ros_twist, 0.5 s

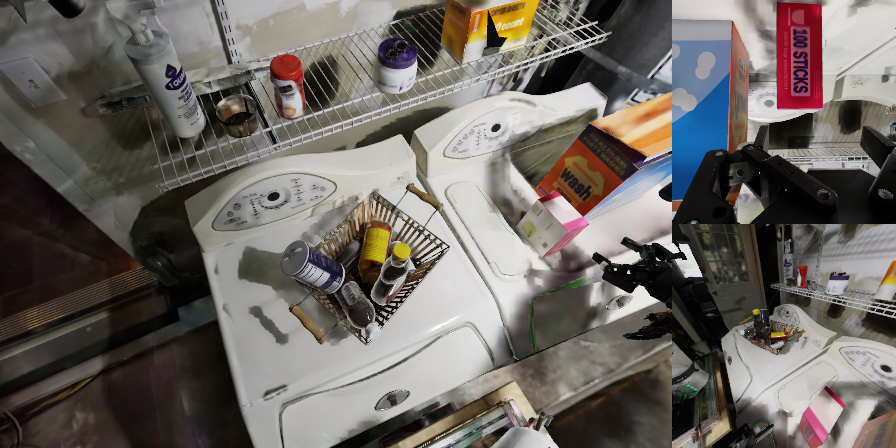R 278 -527 171, 92 3 -38, -3 100 0, 83. Camera 196 184 909, 45 -20 -87, -40 -91 0

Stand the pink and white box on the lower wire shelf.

twist: {linear: {x: 0.001, y: 0.001, z: 0.000}, angular: {x: 0.00, y: 0.00, z: 0.00}}
gripper: {position: 0.083}
